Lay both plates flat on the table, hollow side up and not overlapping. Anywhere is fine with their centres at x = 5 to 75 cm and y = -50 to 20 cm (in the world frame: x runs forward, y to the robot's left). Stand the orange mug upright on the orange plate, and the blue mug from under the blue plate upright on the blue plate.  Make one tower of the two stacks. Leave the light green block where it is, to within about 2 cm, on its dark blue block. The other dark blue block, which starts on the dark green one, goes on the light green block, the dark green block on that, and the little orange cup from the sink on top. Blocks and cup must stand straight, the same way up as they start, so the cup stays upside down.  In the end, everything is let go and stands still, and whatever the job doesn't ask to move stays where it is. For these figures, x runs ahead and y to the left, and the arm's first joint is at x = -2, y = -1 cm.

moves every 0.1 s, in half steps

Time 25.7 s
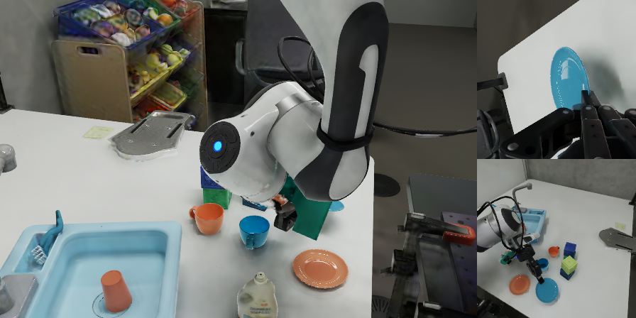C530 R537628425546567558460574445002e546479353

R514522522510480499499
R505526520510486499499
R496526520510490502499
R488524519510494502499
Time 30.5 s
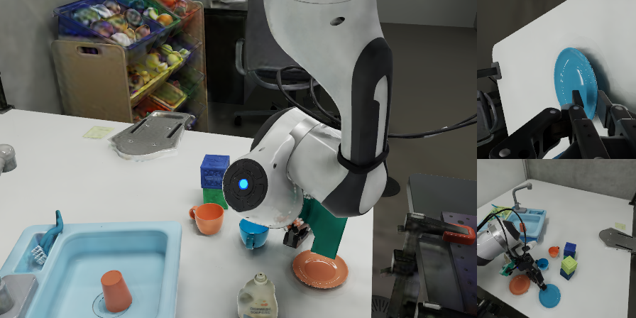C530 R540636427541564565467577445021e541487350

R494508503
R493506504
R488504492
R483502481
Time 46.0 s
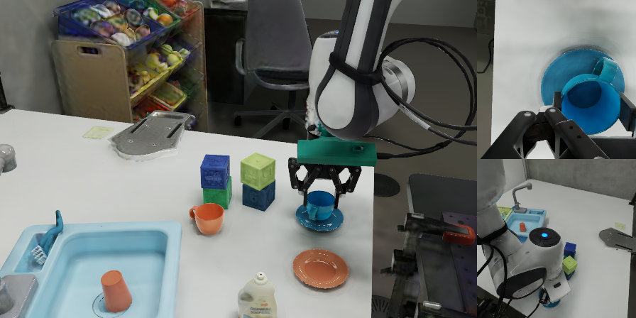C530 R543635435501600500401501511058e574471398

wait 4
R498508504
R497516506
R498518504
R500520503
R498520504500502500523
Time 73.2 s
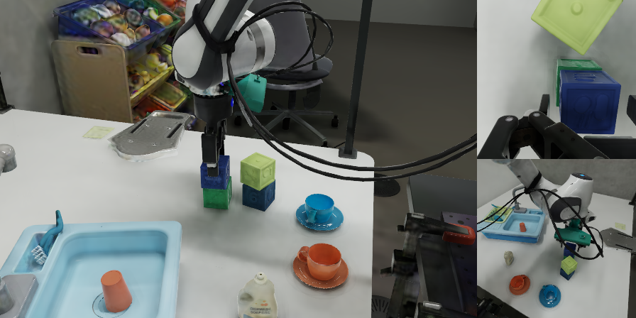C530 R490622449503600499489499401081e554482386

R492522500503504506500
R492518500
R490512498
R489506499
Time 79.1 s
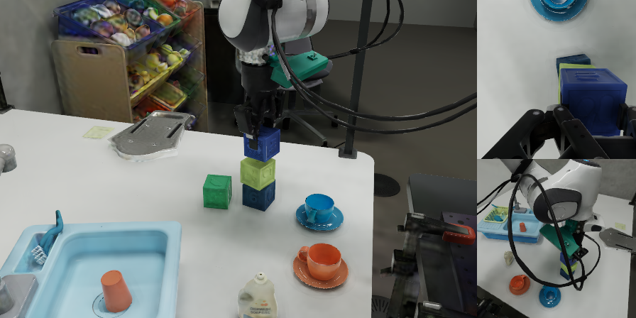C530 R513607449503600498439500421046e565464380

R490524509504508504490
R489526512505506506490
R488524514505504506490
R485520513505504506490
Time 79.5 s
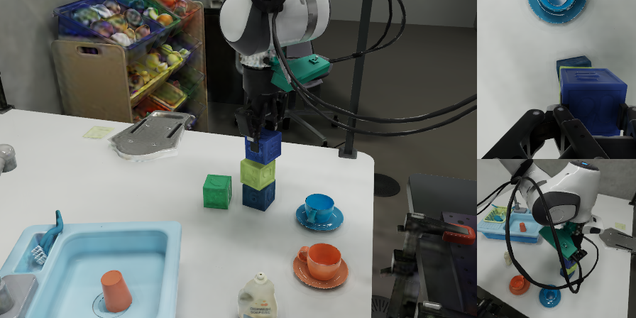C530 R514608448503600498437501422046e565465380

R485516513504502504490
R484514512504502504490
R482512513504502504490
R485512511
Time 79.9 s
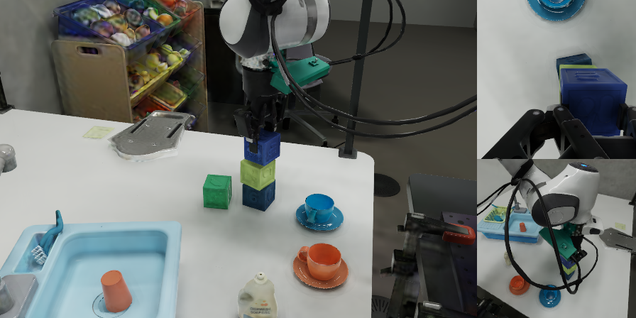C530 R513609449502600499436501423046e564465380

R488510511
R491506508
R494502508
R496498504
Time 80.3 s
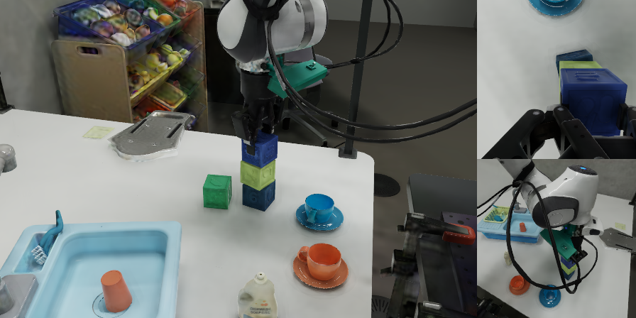C530 R512611450501600500435501424046e563467381

R497498503
R501498501
hold
R504500499
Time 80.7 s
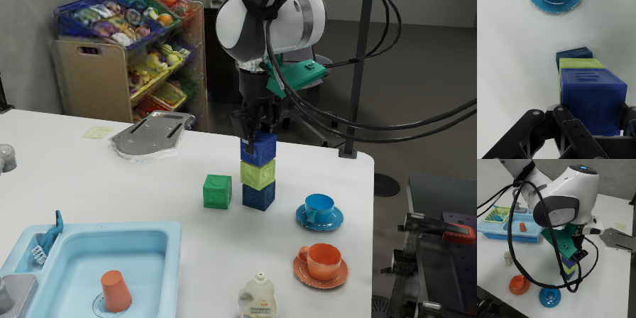C530 R511610450501600501436501423046e563467381

R504500499
R504500499
R504498499
R504498499
R504498499
R503498497
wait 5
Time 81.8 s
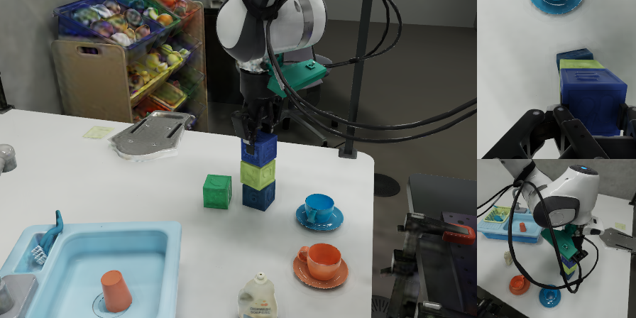C530 R512611450501600500436501423046e563467381

R499502501
R497508506
R498508504
R497508503
R497508503500500500532
R496506501500500500532
R496506501500500500532
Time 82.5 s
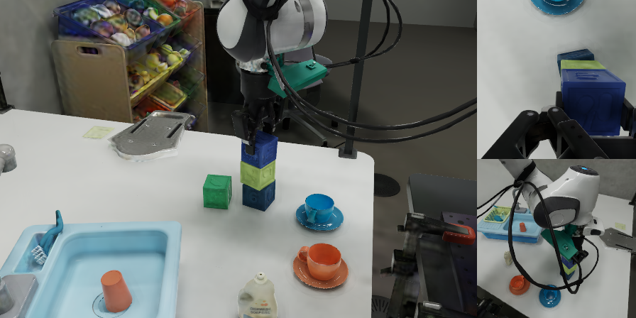C530 R512611450501600500436501423059e563467381

R496506501500500500523
R496506501500500500514
R496506501500500500505
R496504501
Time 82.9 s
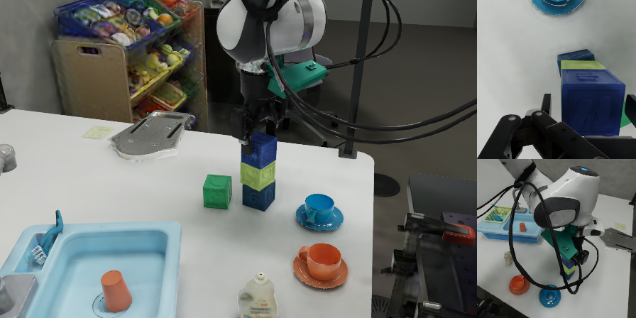C530 R512611450501600500436501423077e563467381

R496504501
R496502501
hold
hold
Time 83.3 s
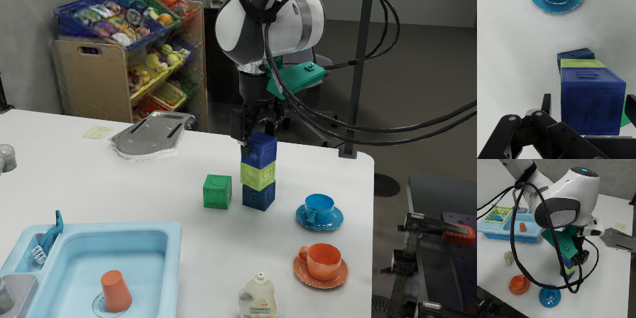C530 R511612451501600500436501423077e563468381

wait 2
R501470499
R501440499
R487426498496488496500
R476418495495476488500
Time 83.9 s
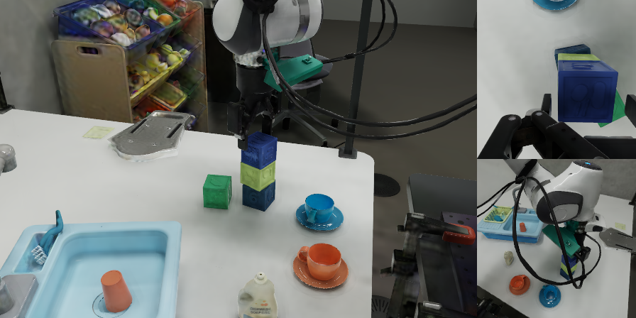C530 R509607451501600498438500422077e563467381

R459438494494464484500
R446464495495456480500
R441494497495454477500
R436518501496452474500
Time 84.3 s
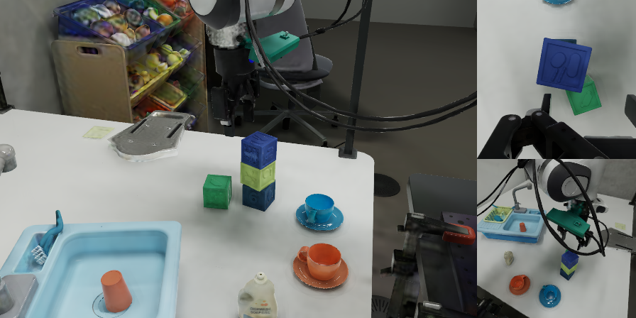C530 R501600448509599494455499411077e562468380

R436540507496452474500
R438552513496450474500
R452562516498458477500
R466566520499468482500
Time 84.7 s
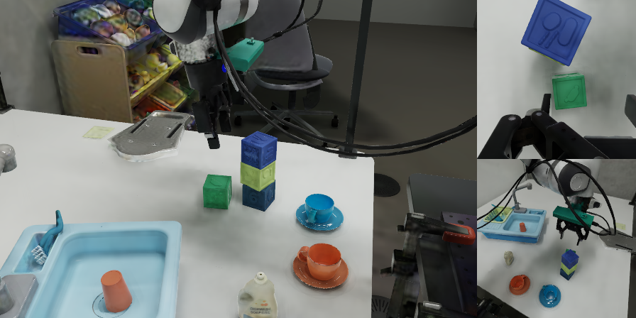C530 R492606447520598493476498403077e555478382

R481562520502476485500
R491548519502482487500
R495536518503488492500
R498526515503492494500
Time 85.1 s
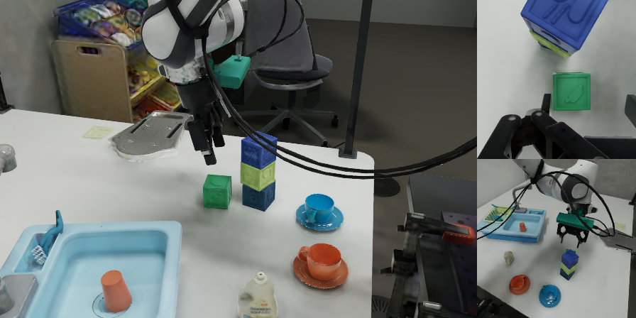C530 R490615448524597494484498401077e550486384

R502518514504496496500
R504516513504498496500
R502516511504498496500
R501516510504498496500
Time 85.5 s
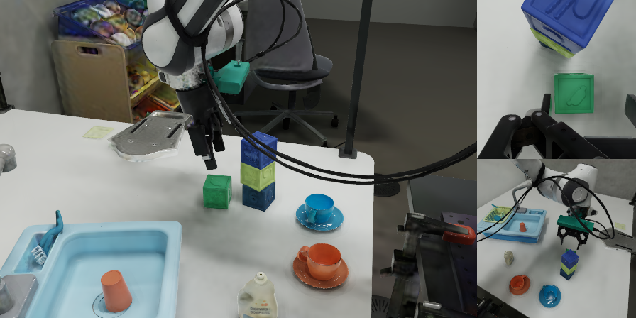C530 R491618448525597494484498401077e550489385

R501518510506498497500
R501514510506498497500
R499508511
R498504513
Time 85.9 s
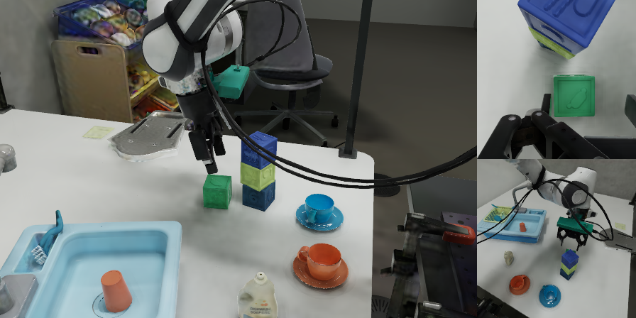C530 R491620448526596494484498401077e549490385

R498500513
R498500513
R499500511
R499500511
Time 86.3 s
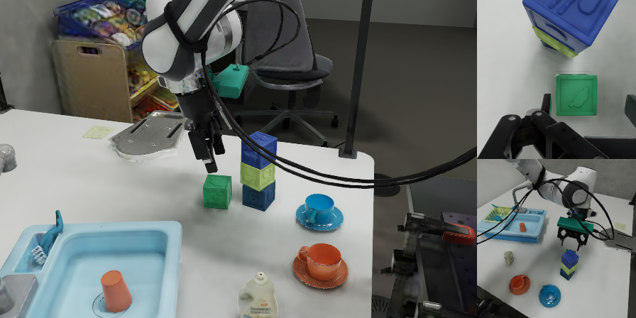C530 R491619449526596495485499401077e549490385

R498502507
R498502504
hold
hold
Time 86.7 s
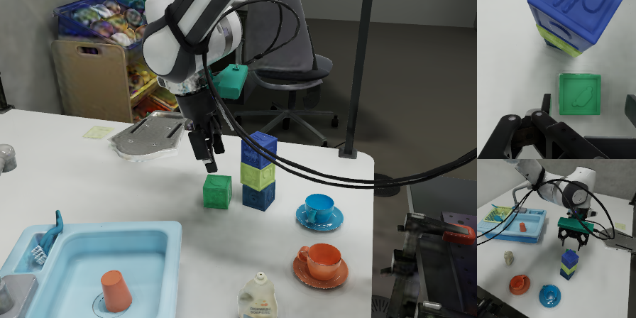C530 R491620449526596496486500401077e549490385

hold
hold
hold
R499526501
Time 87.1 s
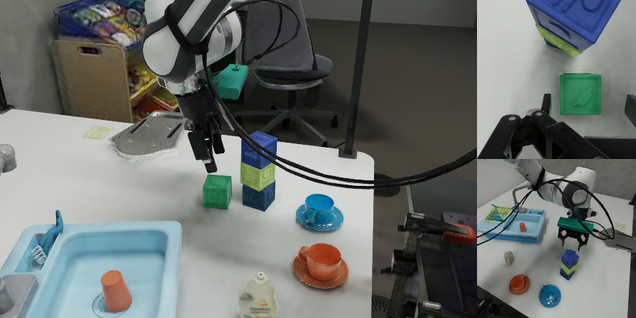C530 R490620449526596497485500401077e549491385

R497550503
R496552504
R496558504
R494552503
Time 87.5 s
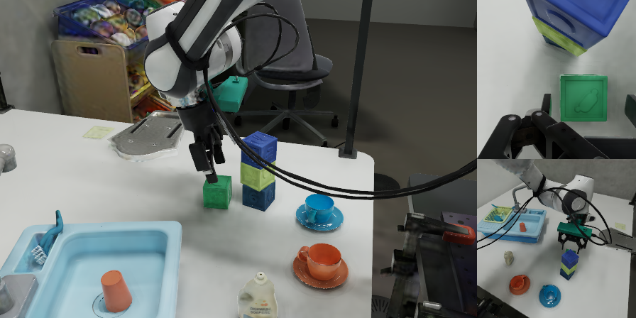C530 R491627450526596497485501401077e548495386

R494546503
R494538503
R496530501
R494524500
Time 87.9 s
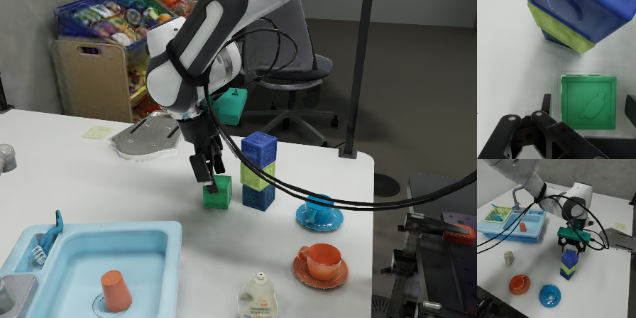C530 R491633450527596497485501401077e547500387

R496522498
R497520497
R499520496
R500518497
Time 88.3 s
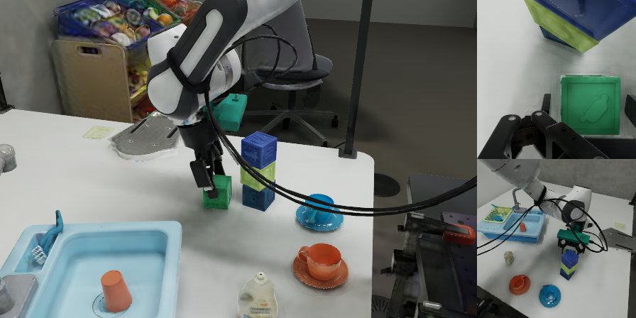C530 R491636450527596497486501401077e546502388

R500512497
R499508499
R497502497
R496500498
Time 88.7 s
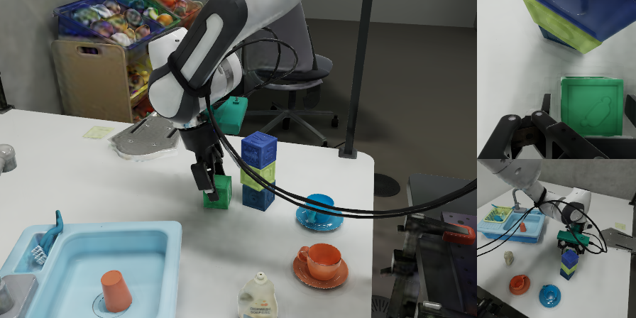C530 R491637450527596497486501401077e546503388

R496500498
R497500497
R497502497
R499502496
hold
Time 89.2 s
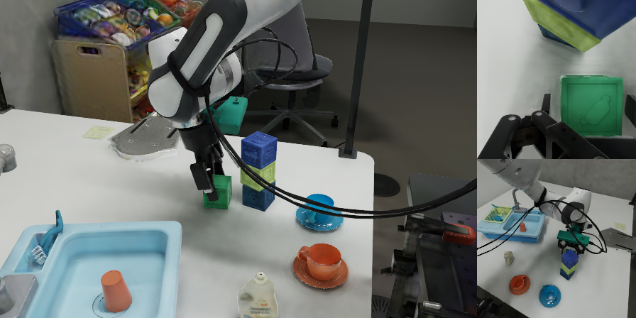C530 R491637449526596497485501401077e546503388

hold
hold
hold
hold
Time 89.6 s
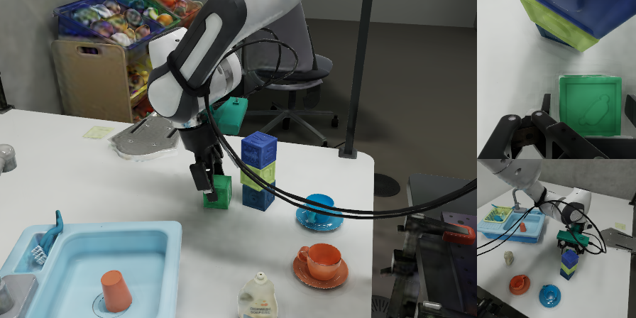C530 R490637449526596496484500401077e546503388

R500498500500498500460
R500498500500498500460
R500498500500498500460
R500498500500498500460
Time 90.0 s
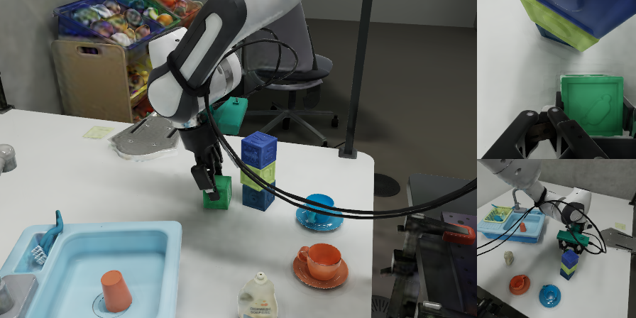C530 R490637449526597496484501401050e546503388

R500500500500498500460
R503500500499498499460
R503500500499498499460
R503500500499498499460
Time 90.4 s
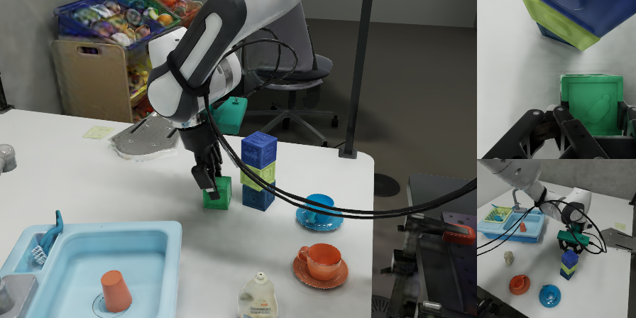C530 R490637449526597496485500401046e546503388

hold
hold
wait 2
R501490499
R501478499
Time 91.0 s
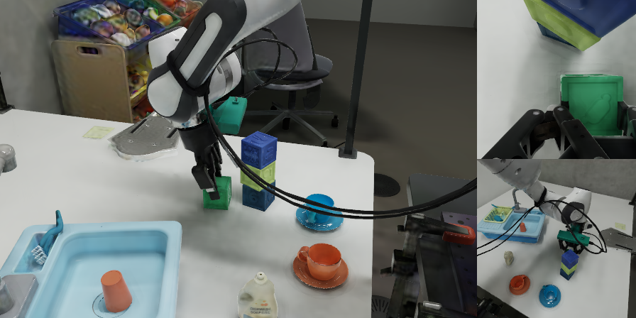C530 R490637449526596496486500401046e546502388

R501452499
R501424499
R504384499
R506350497
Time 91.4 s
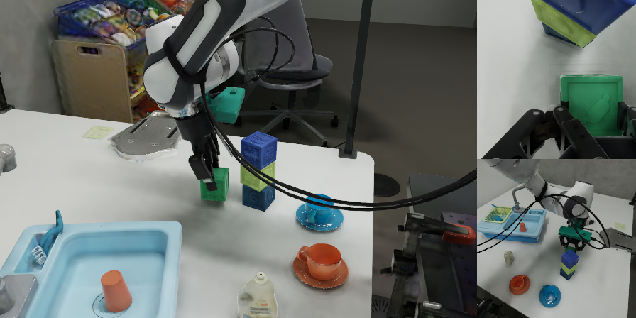C530 R489630450526597496486500401046e547499387

R513328494500504500490
R520318487500508500490
R535322482500524497490
R548328481500538497490
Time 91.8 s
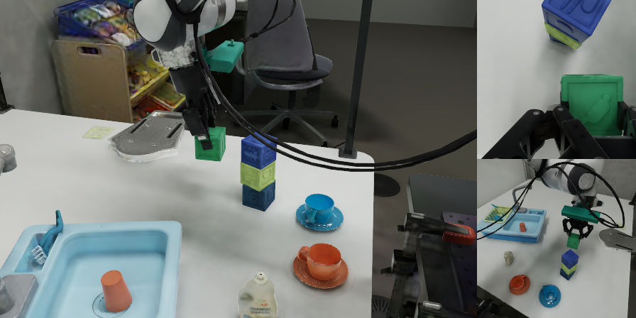C530 R488605452525597494481499402046e551485385

R570342479500552497490
R586356479500558497490
R602390475500556497490
R609420474500552497490
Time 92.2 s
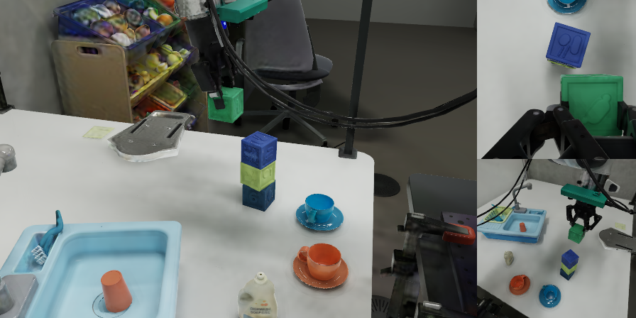C530 R497586453524597489457500409046e559473383

R611444470500548500490
R589494468500540500490
R568528468500532500490
R545550473503524500490
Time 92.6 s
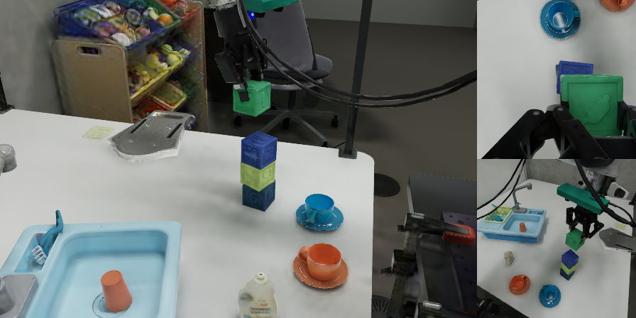C530 R509584452522596483443499418046e564466381

R529556479504520502490
R519540485504516502490
R510532491504512502490
R506528495504510502490
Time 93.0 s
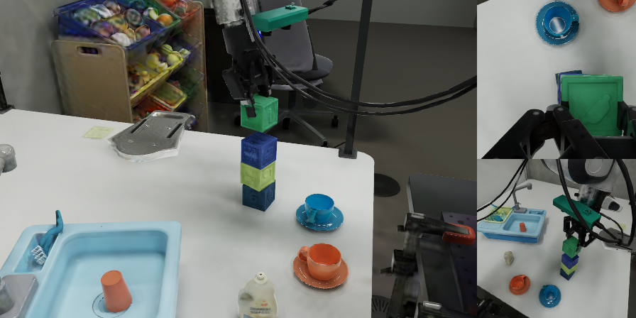C530 R512591450522596482439499421046e564467381

R503526497504508502490
R503526497504508502490
R501526499504506502490
R500524497504506502490
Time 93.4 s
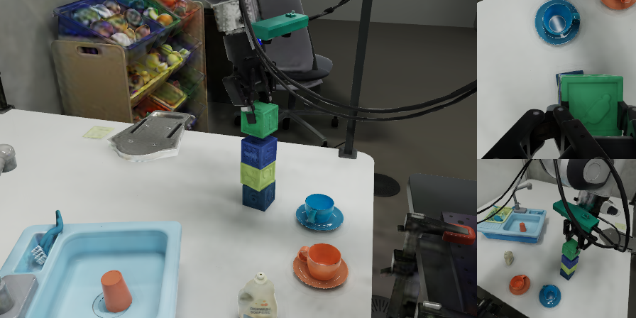C530 R512594450522596482439499421046e563468382

R500524497504506502490
R500520497504506502490
R499514496504506502490
R499510496506506503490
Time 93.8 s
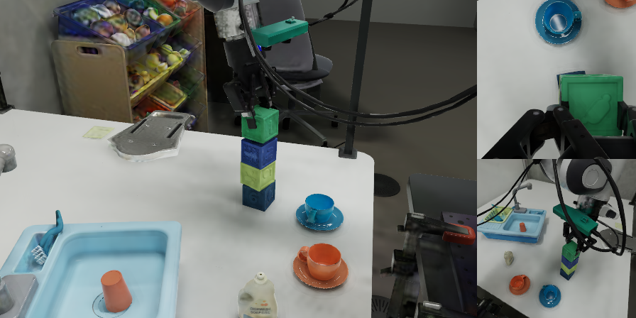C530 R512596450522596482439499421046e562469382

R499506496506506503490
R499504496504506502490
R500502494503506503490
R500502494503506503490
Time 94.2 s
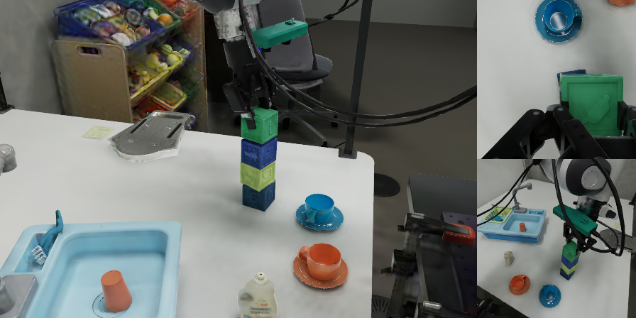C530 R512597450521596483438500421046e562469382

R500500494503506503490
R502498493
R502494493
R502492496
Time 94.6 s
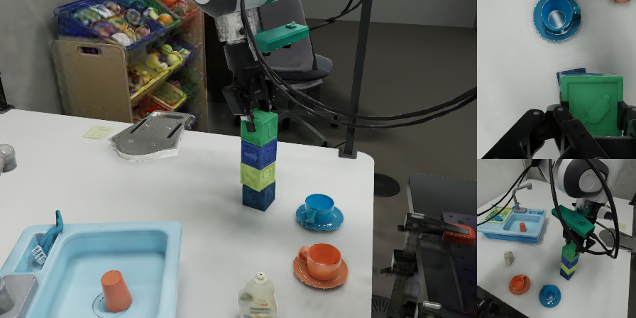C530 R512598450521596483436500423046e562469382

R502490496
R501492499
R501496499
hold
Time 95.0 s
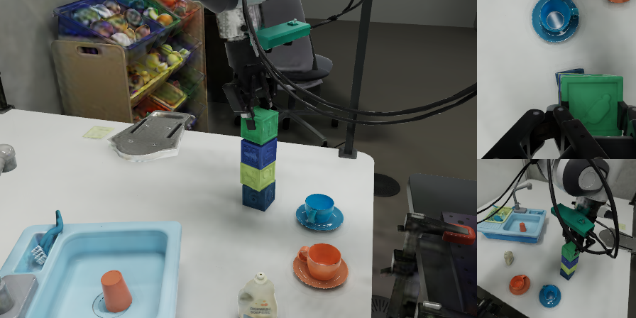C530 R512597449520597483436499423046e563468382

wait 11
R498504504
R498506507
R500506506
R500506506
R498506504500498497532
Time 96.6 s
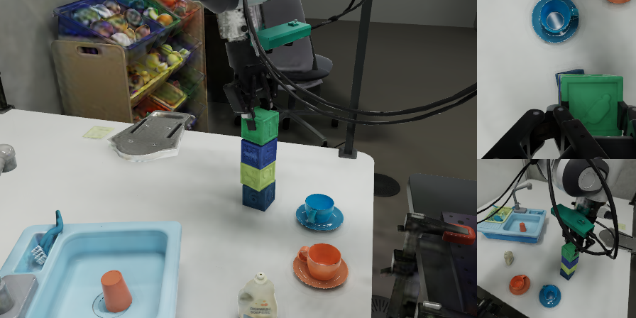C530 R512597449520597483436499423046e563468382

R498506504501498499532
R498506504501498499532
R498504504501498499523
R498502504499498499514
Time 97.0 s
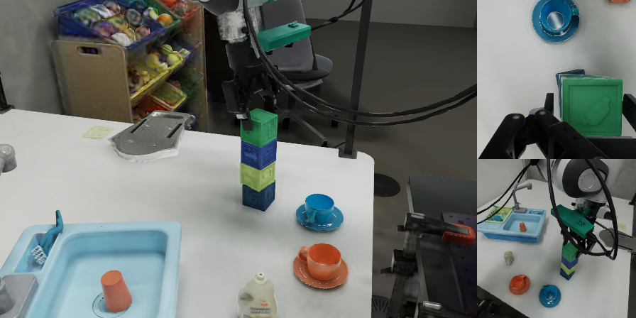C530 R512598449520597483436500423075e563468382

R497502503500498500505
hold
hold
hold
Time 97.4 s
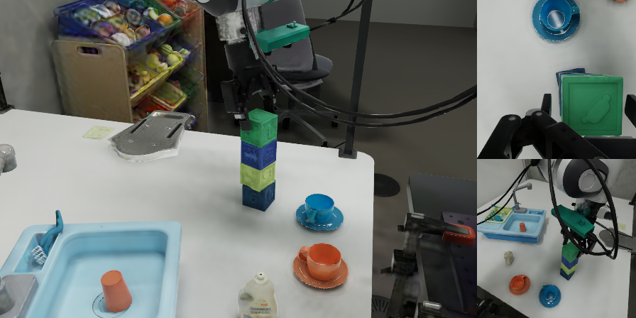C530 R512598450520597483436500423077e562469382

hold
hold
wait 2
R503466500
R503432500
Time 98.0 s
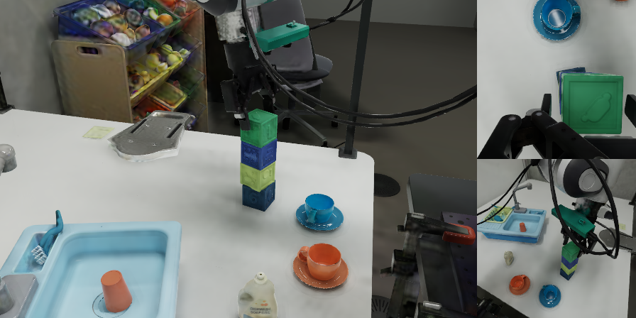C530 R512597450520597484437500422077e563468382

R492398483500500500481
R485370462501502501481
R472390436503502503484
R463422417503504503494
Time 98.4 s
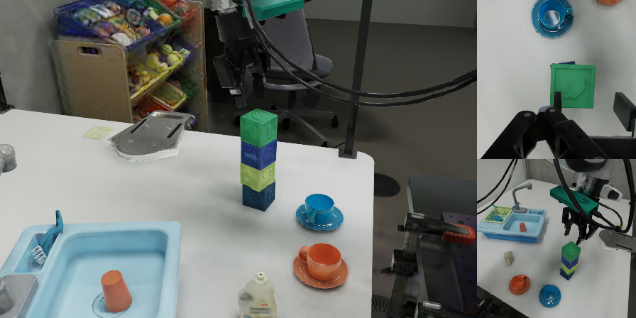C530 R506583448518597485439499421058e566463378

R462458402503504503500
R479484417
R479496417503506500500
R474498421503506503500
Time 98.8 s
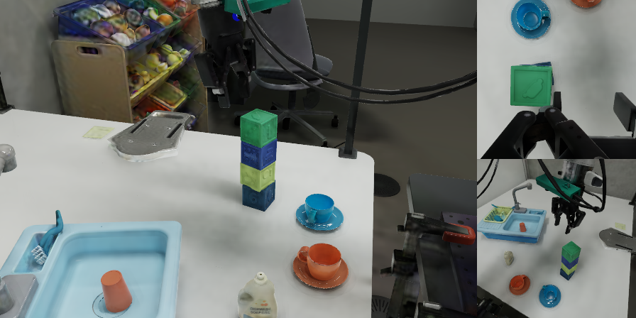C530 R500580437518597486440500420058e567460373

R466496415505506506500
R474494426505506506500
R471494424505506506500
R470496419505506506500
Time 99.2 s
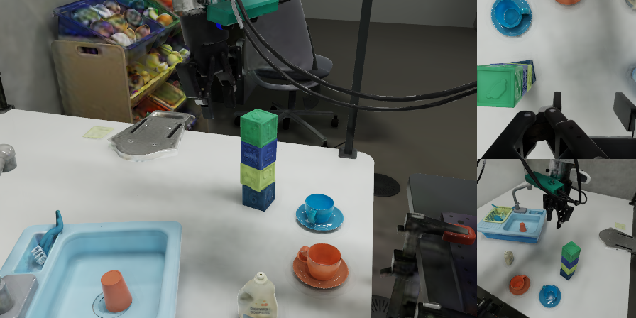C530 R493581427516598488440500420058e566459369

R465498413505506506500
R474498426505506506500
R473502425505506506500
R471504424504506507500
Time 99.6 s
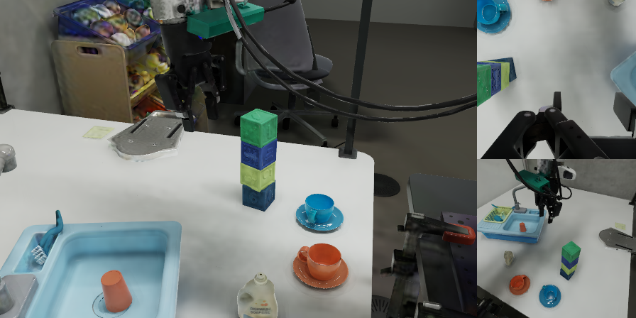C530 R486582416514599490440500420058e565459366

R466506418504506507500
R475502431503506506500
R472506428503506506500
R468510426504506507500
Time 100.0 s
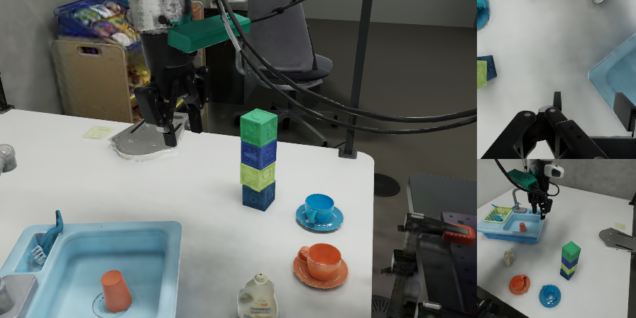C530 R479584407511599492441500419058e564459363

R463516420504508507500
R471516432504508504500
R468522432504508504500
R464526433505506506500
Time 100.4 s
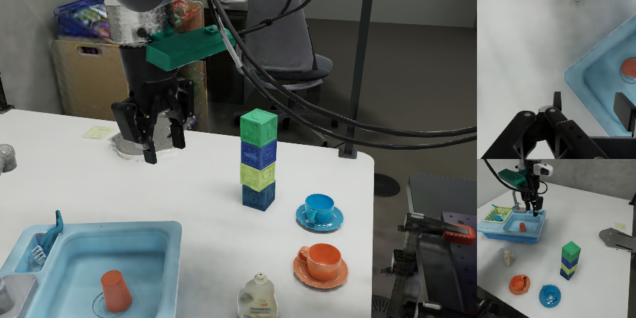C530 R473585396509599493441500419058e563460359

R458532427505506506500
R466528442504506504500
R465534440504506504500
R458536441505506506500
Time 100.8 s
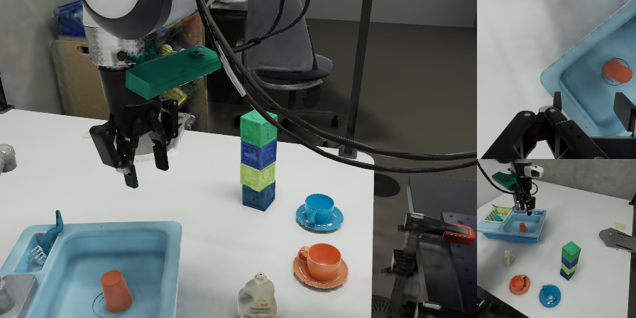C530 R468590386507600495442500419058e560462356

R452542435505506506500
R459536446504508504500
R459546448504508504500
R460550456504506504500
